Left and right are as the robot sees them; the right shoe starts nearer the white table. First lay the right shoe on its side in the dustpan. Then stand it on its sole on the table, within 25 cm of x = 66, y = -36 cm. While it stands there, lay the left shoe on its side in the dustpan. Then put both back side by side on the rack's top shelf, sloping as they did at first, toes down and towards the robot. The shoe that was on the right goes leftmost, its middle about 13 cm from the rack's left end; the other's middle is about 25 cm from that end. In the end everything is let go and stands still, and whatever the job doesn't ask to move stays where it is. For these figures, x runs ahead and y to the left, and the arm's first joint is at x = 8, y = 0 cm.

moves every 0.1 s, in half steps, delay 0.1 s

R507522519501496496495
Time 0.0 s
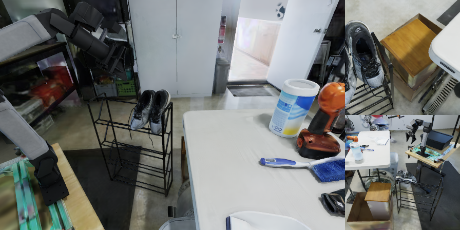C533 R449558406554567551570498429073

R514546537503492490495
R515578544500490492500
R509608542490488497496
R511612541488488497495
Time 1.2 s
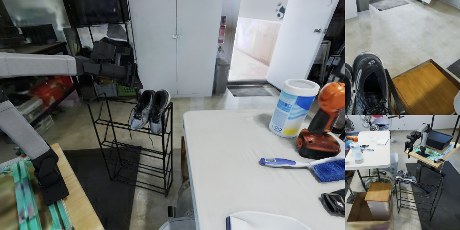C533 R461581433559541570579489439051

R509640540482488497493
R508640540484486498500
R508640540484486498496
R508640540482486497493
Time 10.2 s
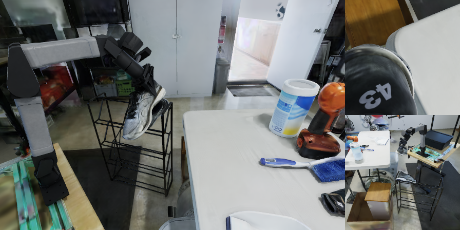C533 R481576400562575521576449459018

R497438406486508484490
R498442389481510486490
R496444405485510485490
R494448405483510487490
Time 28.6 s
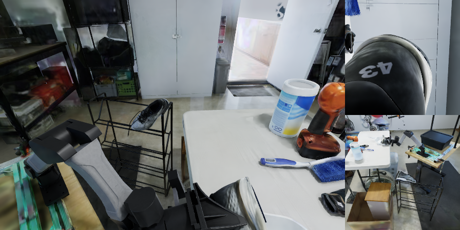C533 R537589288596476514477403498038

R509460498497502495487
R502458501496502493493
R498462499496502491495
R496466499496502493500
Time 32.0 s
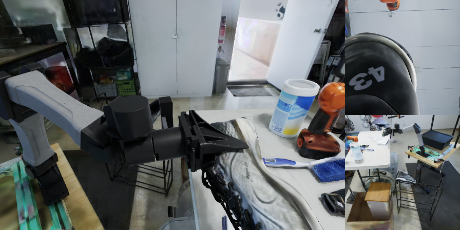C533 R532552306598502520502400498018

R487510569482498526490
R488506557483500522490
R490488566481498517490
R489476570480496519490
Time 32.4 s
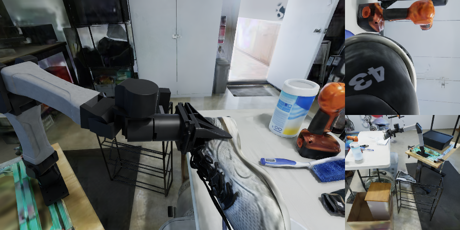C533 R529561317594524522524403502018

R490462559482498514490
R493452562481496509490
R492460564480498513490
R493470556482498512490
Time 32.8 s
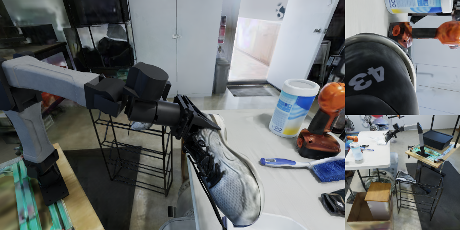C533 R526563330587542524542410508018

R495480561484498514490
R495492561484498518490
R499498554484498518490
R507514558486498519490
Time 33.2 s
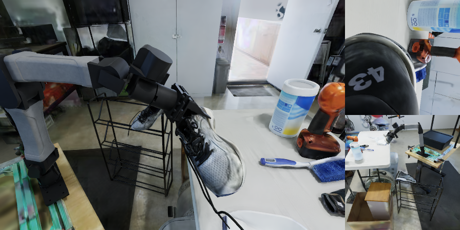C533 R523561343580555525553416515018

R511538557487498525490
R515560556487500532490
R517576559488500534490
R515576558488502534490
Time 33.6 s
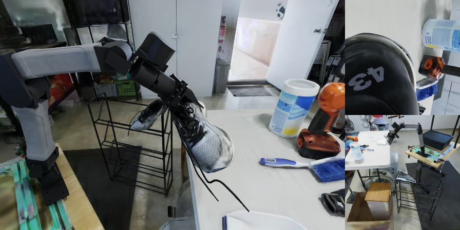C533 R521564354570567525563426522017

R512570553489502530490
R515552535492504521490
R515548527493506517490
R515548521493506519490
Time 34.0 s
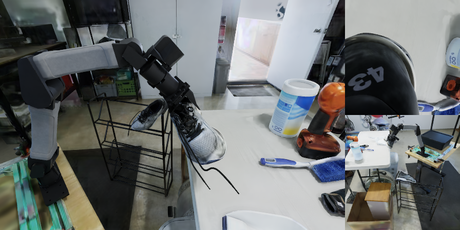C533 R520570363560576524571435526017

R513552520493506519490
R514552523493504517490
R513552520496504515490
R513548514496506515490
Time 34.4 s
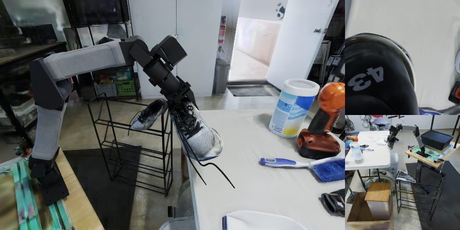C533 R519572367555580523575441528017

R513546512494506513490
R514546510494506513490
R511548511494504513490
R511548511494504515490
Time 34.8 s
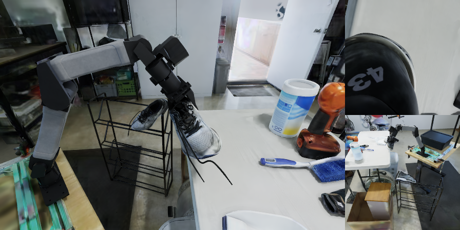C533 R519574370552582522577443528017

R513546506494504513490
R514542502495506509490
R513540499496506507490
R513540497496506507490
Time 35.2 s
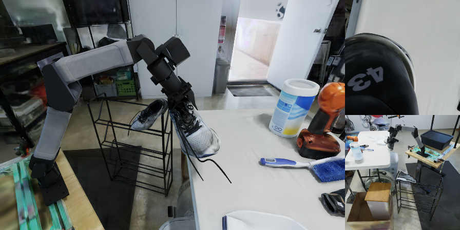C533 R519574371550584522578445529017

R511540497496506507490
R511540497496504507490
R511536499496504507490
R508530500496502507490
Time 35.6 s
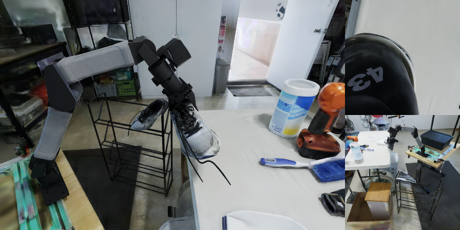C533 R520577370549585520580447528017

R504516501
hold
R498484499
R499484498
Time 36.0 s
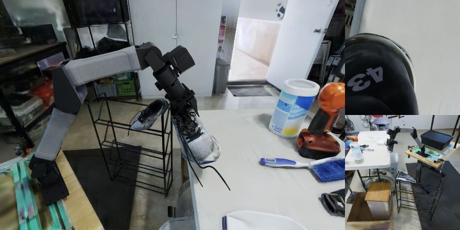C533 R521581371547586519581449529017

R499488498
R498496499
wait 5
R513514497502502501490
R530530498504504501490
R544544498506504502490
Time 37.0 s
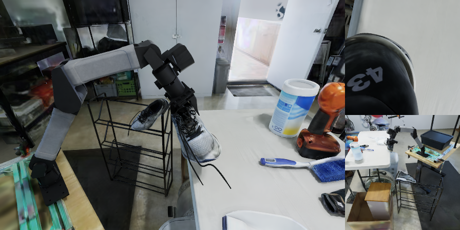C533 R521580371548586519581448528017

R554562499507506504490
R553570496507506506490
R547566495507506506490
R537552496507504504490
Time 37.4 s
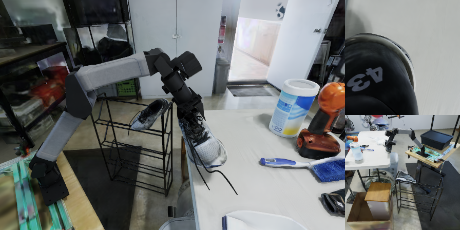C533 R528588371547586518583450526017

R529540500508502502490
R522532502506502500490
R520532502506502500490
R513534499
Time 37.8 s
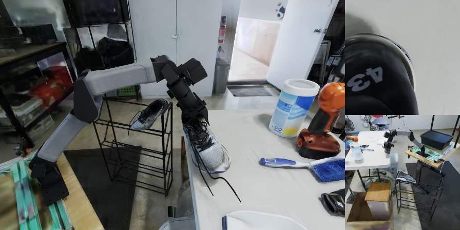C533 R532590371549585519581447524017

R505540497504500507490
R501542496504500509505
R501542496502500509500
R501542496502500509500
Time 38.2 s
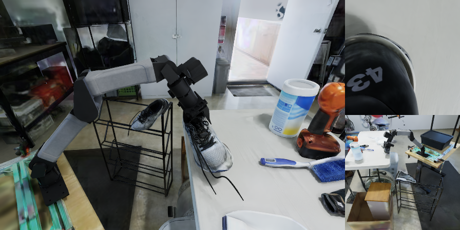C533 R532590371550585520581447524017

R501542496502500509500
R501536496502500507500
R501528498503500505514
R500518500501500504508
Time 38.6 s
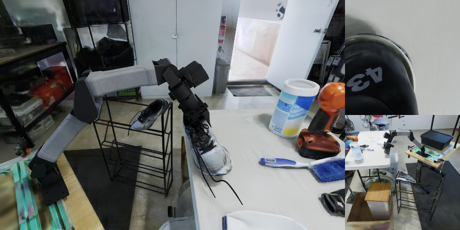C533 R532594370548586520582448523022

R499508504
R498508501499500504495
hold
hold
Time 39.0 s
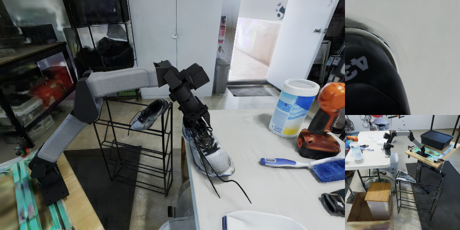C533 R532595371547586521583449523023

hold
hold
R506494502501500496500
R514490502502500492500
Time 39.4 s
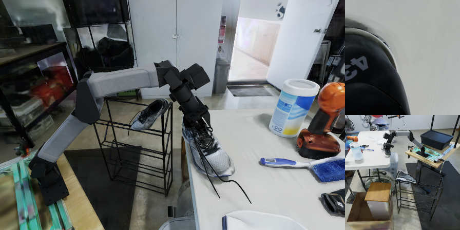C533 R532595371547586520583449524023

R520486502503500490500
R525480501501500488500
R527474501502500486500
R527470501504500485500
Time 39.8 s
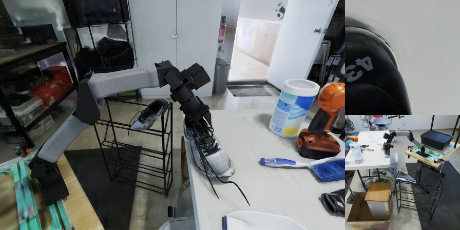C533 R534594370549585519582448523024

R515460500504498485500
R503450497504498487500
R487442494505496491500
R476432491504496493500
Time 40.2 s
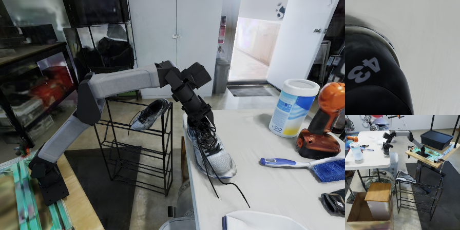C533 R536593370551584519581445522024

R476432491503496490500
R482428491503498488500
R482436489501500490500
R486452492502498492500
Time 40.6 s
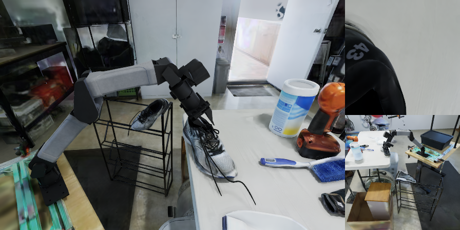C533 R534589370552583521580444522024

R487462494
R487462494
R489464495
R492472498
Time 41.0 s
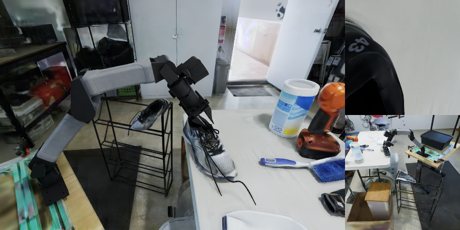C533 R533586369553582521579443522024

R498488501
R501504502
R501512502
R501512502
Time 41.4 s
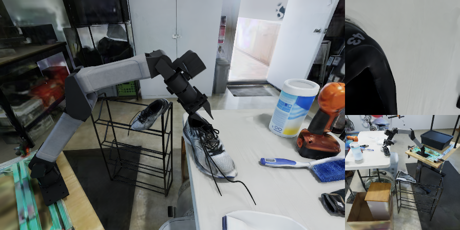C533 R532583368555581521578441522024

R501510502
R502504501
R502504501
R502504501
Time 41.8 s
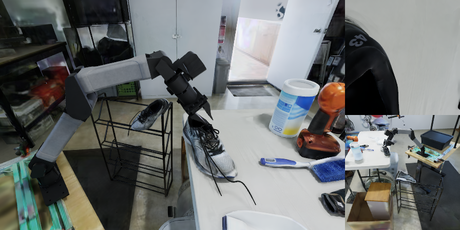C533 R532584369554581522578442522024

R502504501
R502504501
R502504501
R476478497501502502506
R450452494503504503506
R428452513511510505500
R418448533520518503500
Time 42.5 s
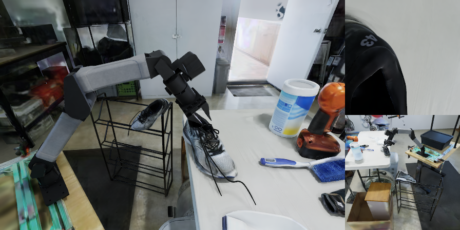C533 R528583368551583521581445522029

R436458534518518501500
R444484553521518506500
R443512561524522511500
R438526566527526514500
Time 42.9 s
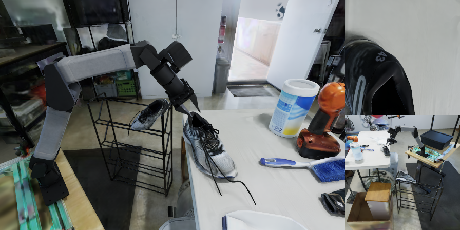C533 R519580374552582525582444510029

R434522571529528514500
R432512570530530513500
R433506566530530513500
R432508564530532513500
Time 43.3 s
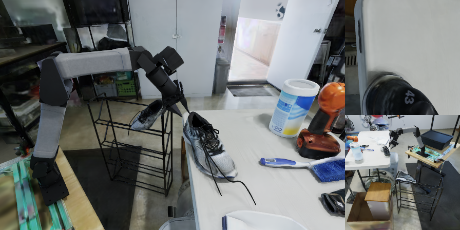C533 R510586385549582530587450494029

R434512565530532513500
R435516563527532514500
R433516562527532516500
R435516561527532514500
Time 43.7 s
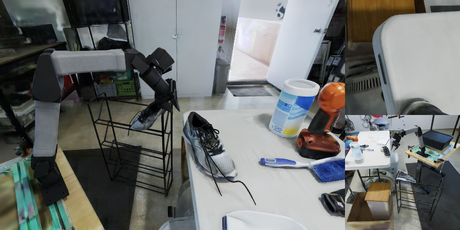C533 R500591397547581536588458478029

R435514561527532514500
R436514559527534514500
R435514561527534514500
R436514559527534514500
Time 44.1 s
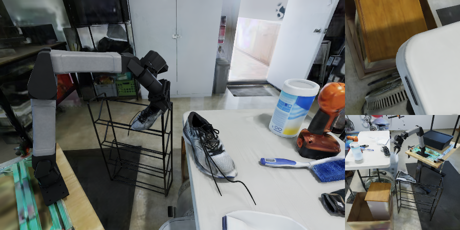C533 R491596408547579541587468463029

R436516559527534514500
R436516559527534514500
R438516557527534516500
R438516557527534516505
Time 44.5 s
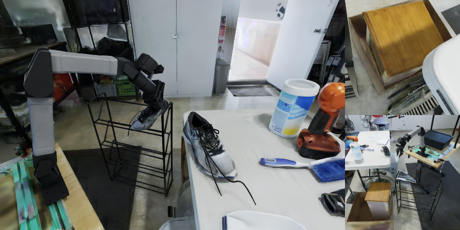C533 R482601419547576545583479449029

R438516559529534514505
R438516557527534514500
R436516557527532516500
R438516557527534516500
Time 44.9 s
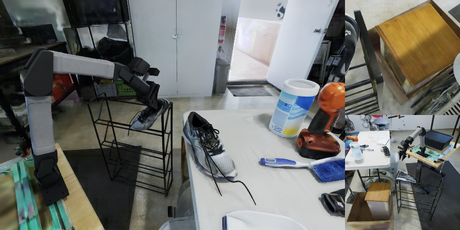C533 R472606430547573549577492437034

R441516556527534516500
R444518557527534516500
R448522560527534516500
R454526553525532515500
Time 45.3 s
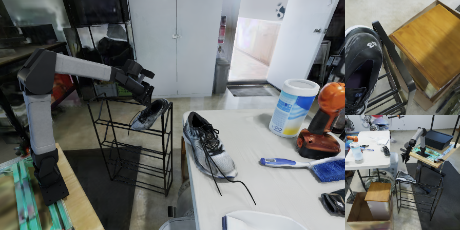C533 R464609441549568554569506428034

R466542553518528516500
R478556548513526514500
R488564542508522515500
R497568532503518513500
